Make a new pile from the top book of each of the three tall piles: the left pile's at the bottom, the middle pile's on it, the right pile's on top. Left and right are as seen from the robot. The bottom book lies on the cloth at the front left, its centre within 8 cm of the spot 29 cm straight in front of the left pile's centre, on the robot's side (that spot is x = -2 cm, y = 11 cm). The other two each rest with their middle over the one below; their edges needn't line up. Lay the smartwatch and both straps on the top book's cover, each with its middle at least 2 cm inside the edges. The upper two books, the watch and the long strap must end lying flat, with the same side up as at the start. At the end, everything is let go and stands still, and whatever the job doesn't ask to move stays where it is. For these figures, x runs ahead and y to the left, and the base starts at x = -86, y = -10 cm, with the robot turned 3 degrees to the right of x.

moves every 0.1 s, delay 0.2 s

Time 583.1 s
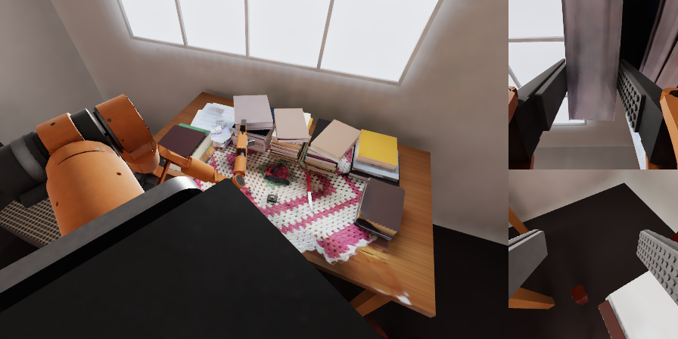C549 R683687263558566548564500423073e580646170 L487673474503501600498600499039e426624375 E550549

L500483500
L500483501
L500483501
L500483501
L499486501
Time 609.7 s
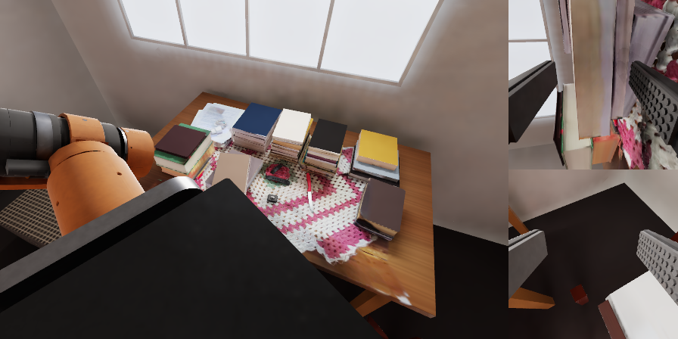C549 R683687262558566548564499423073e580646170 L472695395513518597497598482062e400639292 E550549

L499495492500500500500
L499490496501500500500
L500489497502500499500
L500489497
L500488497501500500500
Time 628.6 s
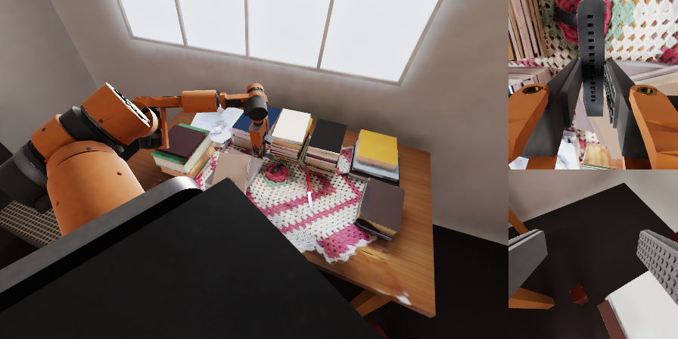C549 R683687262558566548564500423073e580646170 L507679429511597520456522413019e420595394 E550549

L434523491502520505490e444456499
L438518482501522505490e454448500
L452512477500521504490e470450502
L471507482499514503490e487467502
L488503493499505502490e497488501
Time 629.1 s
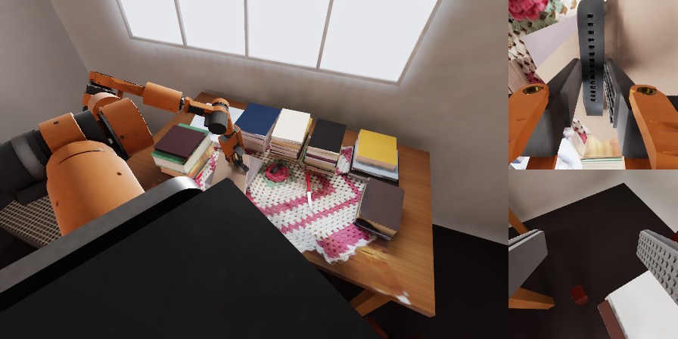C549 R683687263558566548564500423073e580646170 L478688423512597519427521435019e401579394 E550549

L498500499
hold
hold
hold
L500500500500500500520
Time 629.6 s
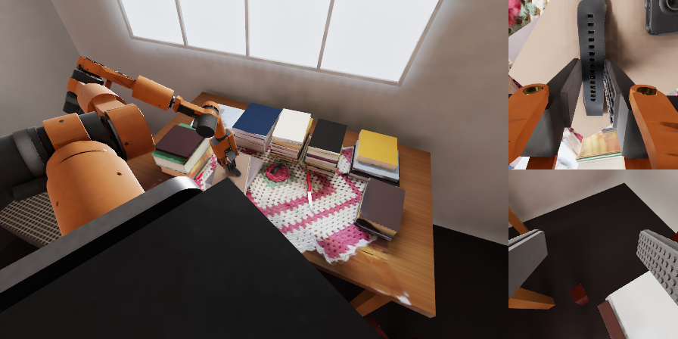C549 R683687263558566548564500423073e580646170 L475689421511598518423520439019e398572395 E550549

L500500500500500500519
L500500500500500500517
L501500500500500500505
hold
hold
hold
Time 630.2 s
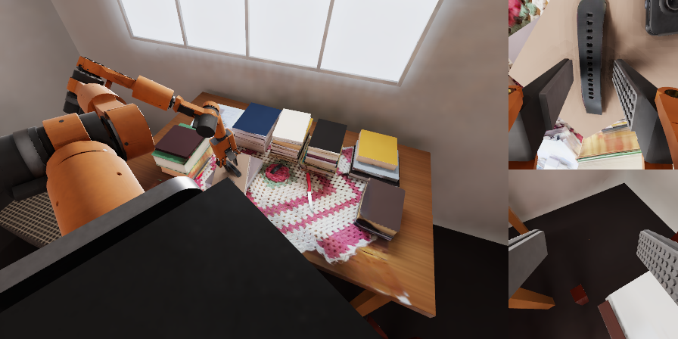C549 R683687263558566548564500423073e580646170 L475689421511598518424520439036e398571395 E550549

L500494500
L500488500
L500486500
L500486500
L500487501
L500493501
L504493502500498500500
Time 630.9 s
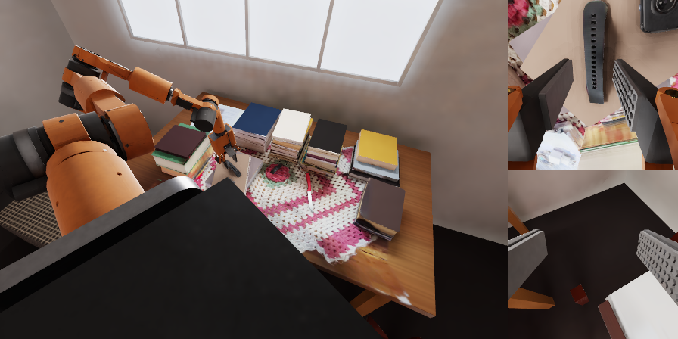C549 R683687263558566548564500423073e580646170 L475682421511598518423519439036e398567396 E550549

L508491503500496500500
L510490503500495499500
L510489503499495499500e505501502
L509489503499496499500e506501503
L510489505500496499500
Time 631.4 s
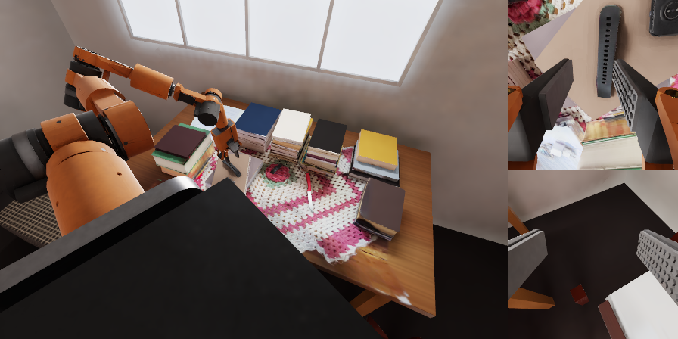C549 R683687263558566548564500423073e580646170 L479677422510598518427520434036e399568396 E550549

L510490504500495500500
L510489503499495500500
L507493502
L503498501
Le500495501
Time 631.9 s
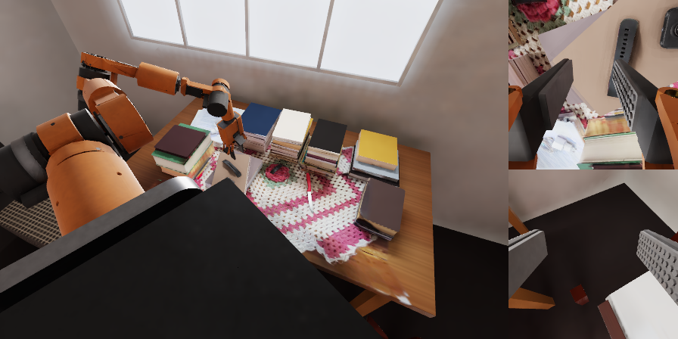C549 R683687262558566548564500423073e580646170 L483672424510598518433519429036e401570397 E550549

Le500494501
hold
hold
hold
hold
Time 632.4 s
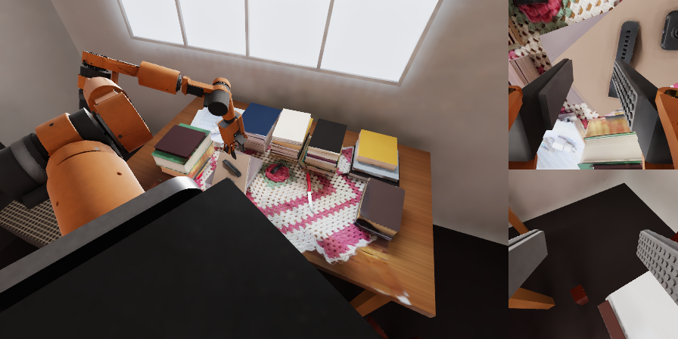C549 R683687262558566548564500423073e580646170 L483672424509598517433519429036e402570397 E550549

hold
hold
L501501503501498499500e500500500
L505504512501493498500e502507500
L509507523501487496500e507518499
L515510531501481494500e512526499
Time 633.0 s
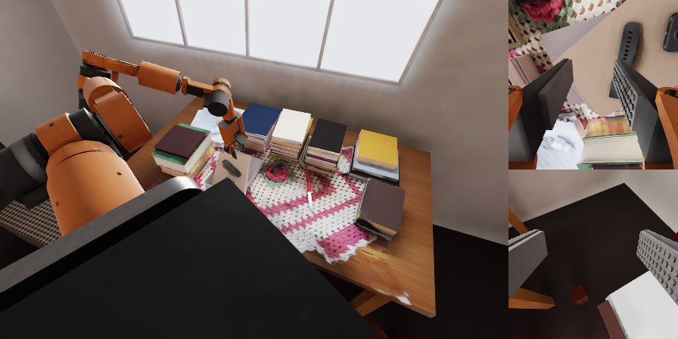C549 R683687263558566548564500423073e580646170 L484673426510598518437521425036e404573397 E550549

L518513536500476494500e519532499
L522516538500472493500e526537498
L525519536499469492500e532538497
L527522530496467492500e538538496
L530525523495467492500e545536495
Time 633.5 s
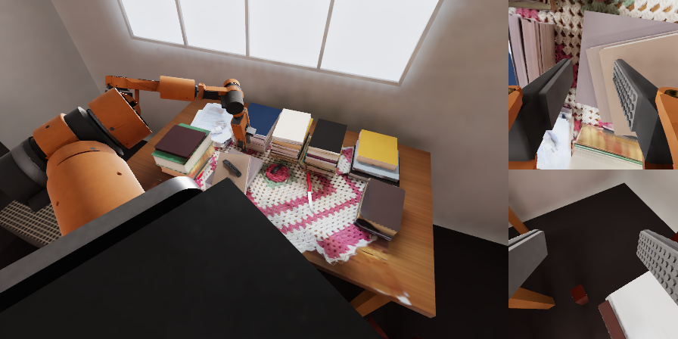C549 R683687262558566548564500423073e580646170 L493681446511596524483526405036e415588396 E550549

L534527514494468493500e550532494
L536527504492469495500e554527492
L538526494491471496500e556522491
L539523486491474497500e554516490
L536521480492478498500e550511489
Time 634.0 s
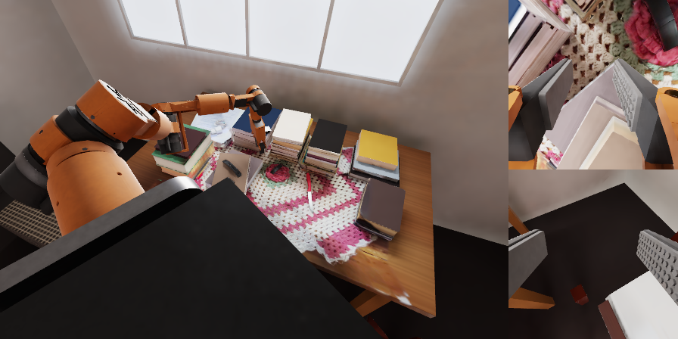C549 R683687262558566548564500423073e580646170 L510696452508598517546512412036e440603392 E550549

L533516478493482499500e544506490
L527513479493486501500e539502491
L521508483495490501500e530500493
L514503490498494500500e516500496
L505501497e505500498
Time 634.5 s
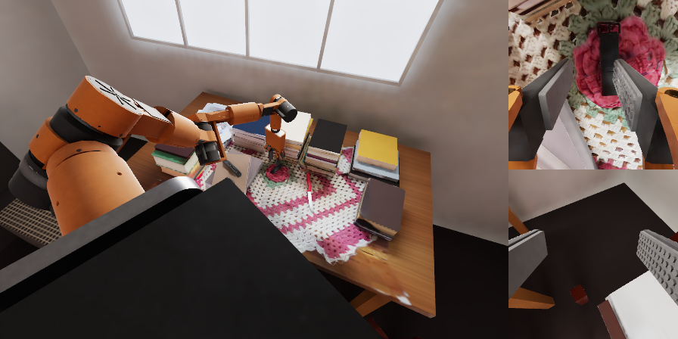C549 R683687262558566547564500423073e580646170 L526705440505600506573501431036e461608387 E550549

hold
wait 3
L500508500e504501498
L499523499e509503495
L499526498e510503495
L499513499e506501497
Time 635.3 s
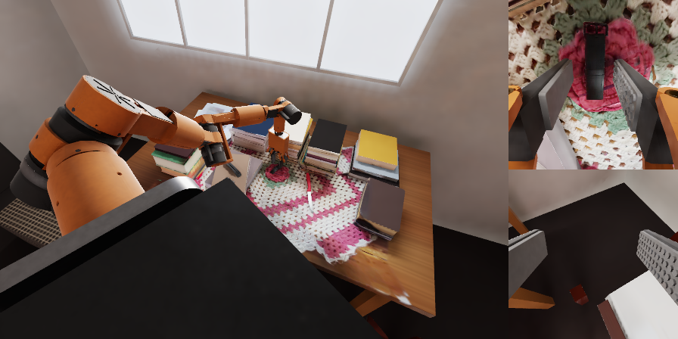C549 R683687262558566548564500423073e580646170 L526709440504600506574501432036e465608386 E550549

L500502500
hold
hold
hold
L500500500500500500463
L500500500500500500463
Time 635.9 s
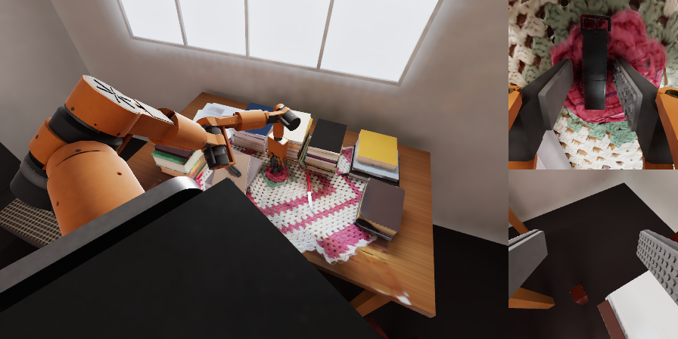C549 R683687262558566548564500423073e580646170 L525712440504600506573501432036e467609385 E550549

L500500500500500500475
L497502499499500500482
L499499499500500500482
L500500499500500500482
L499494500
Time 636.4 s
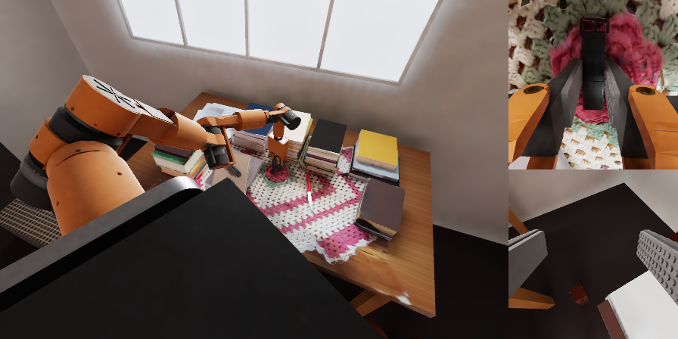C549 R683687262558566548564500423073e580646170 L526712440505600506573501432019e466609385 E550549

L500488500
L500487500
L500488500
L499494500
hold
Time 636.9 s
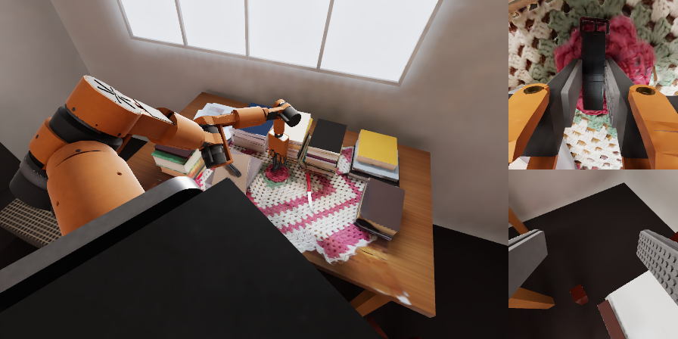C549 R683687262558566548564500423073e580646170 L526707440505600506573501432019e464608385 E550549

hold
hold
L500498497500498500490e500502499
L498493491498492500490e495508495
L493487486497485499490e491515490
L484480486498479499490e484522485
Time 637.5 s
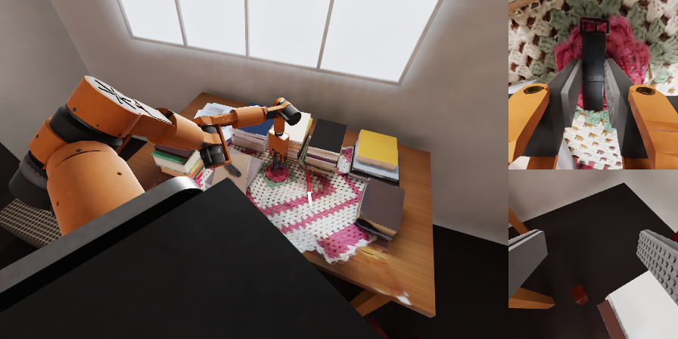C549 R683687262558566548564500423073e580646170 L525705438504600505577500437019e462611384 E550549

L472475487499474500490e481525481
L461471491500470501490e480525480
L452471495501468501490e481523479
L449473496502470502490e482520480
L454479496501476502490e485514485
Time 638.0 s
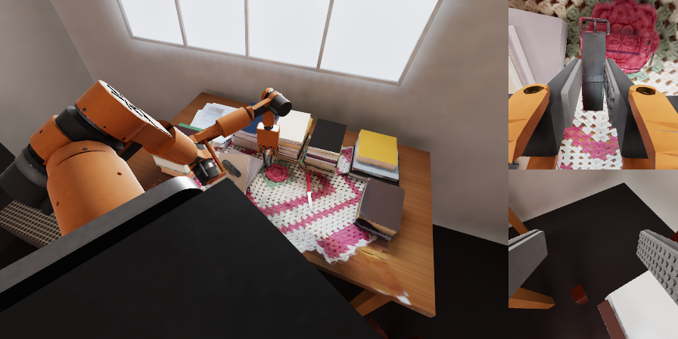C549 R683687262558566548564500423073e580646170 L509690433503600506599498485019e453621376 E550549

L471488497501486501490e491509490
L489497498501495500490e496504495
hold
hold
hold
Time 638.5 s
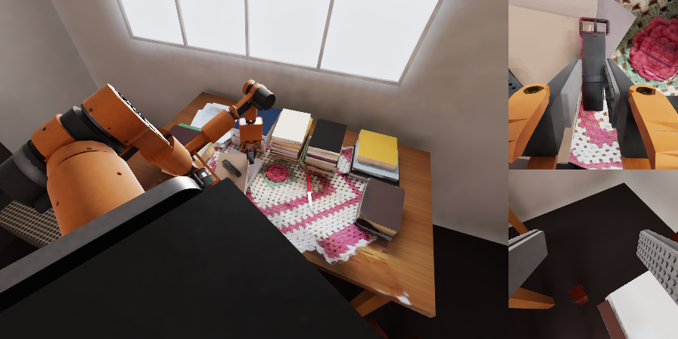C549 R683687262558566548564500423073e580646170 L495684432499600508600500509019e448628370 E550549

hold
L488504499499493500490e497504495
L464513495499480501490e491513483
L458515493500479501490e489516479
L479508495500491501490e494508489
L496502498
hold
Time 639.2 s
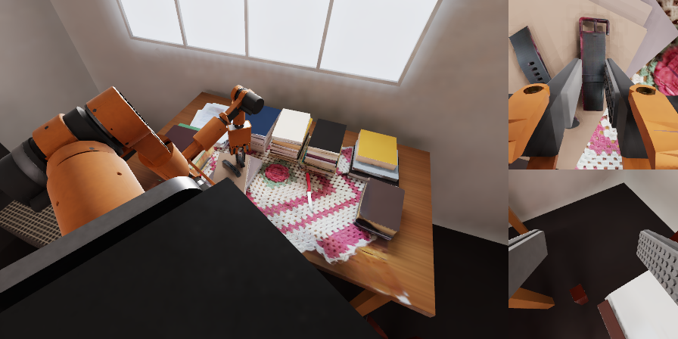C549 R683687263558566548564500423073e580646170 L482689430496600507595501532019e445631365 E550549

hold
hold
L500500501500500500520
L500500500500500500520
L500500500500500500517
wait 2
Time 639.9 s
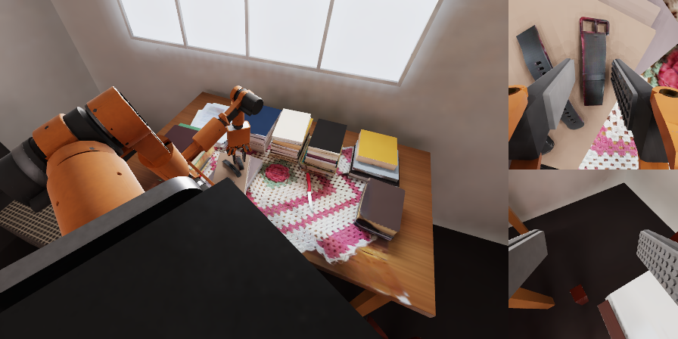C549 R683687262558566548564500423073e580646170 L483689430496600507595501532036e445631365 E550549

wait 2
L500494500
L500488500
L501486500
L501486500
L500486501
